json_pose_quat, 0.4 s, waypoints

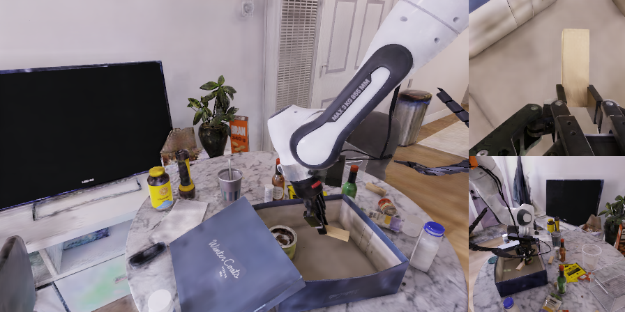R 472 78 101, -40 -13 -91, -33 95 0, 25. Camera 265 607 583, 65 -62 -44, -70 -72 -2
{"arm": {"position": [0.472, 0.078, 0.101], "rotation": [0.214, 0.162, -0.963, 0.034], "gripper": 0.025}}

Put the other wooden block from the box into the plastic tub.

{"arm": {"position": [0.556, -0.020, 0.177], "rotation": [0.106, 0.191, -0.976, 0.017], "gripper": 0.000}}
